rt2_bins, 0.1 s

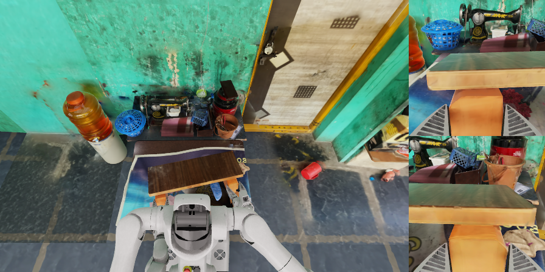R 274 -240 160, 83 22 -51, 25 -97 0, 74. L 181 204 154, 89 15 -43, 16 -99 0, 67. Camera -163 -19 1507, 51 -3 -86, -1 -100 3

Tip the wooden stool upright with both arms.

0 126 132 125 129 125 128 110 126 132 126 129 123 128 123
